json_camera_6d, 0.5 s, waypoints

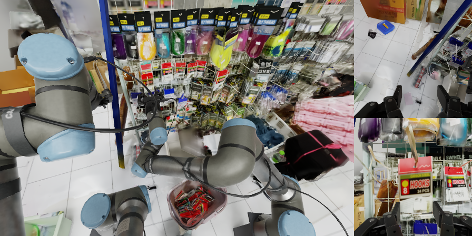R -154 -157 805, -24 -81 53, 97 -16 19, 59. L -290 -29 508, -32 19 93, 80 -47 37, 64. Camera 1274, 2 -66 -75
{"right": {"position": [-0.154, -0.157, 0.805], "rotation": [0.065, -0.559, -0.826, 0.969, -0.161, 0.186], "gripper": 0.059}, "left": {"position": [-0.290, -0.029, 0.508], "rotation": [-0.512, -0.859, 0.004, 0.798, -0.473, 0.373], "gripper": 0.064}}

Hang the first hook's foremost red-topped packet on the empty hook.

{"right": {"position": [-0.130, -0.089, 0.715], "rotation": [-0.040, -0.768, -0.639, 0.925, -0.270, 0.266], "gripper": 0.049}, "left": {"position": [-0.290, -0.029, 0.508], "rotation": [-0.513, -0.858, 0.003, 0.797, -0.475, 0.373], "gripper": 0.064}}
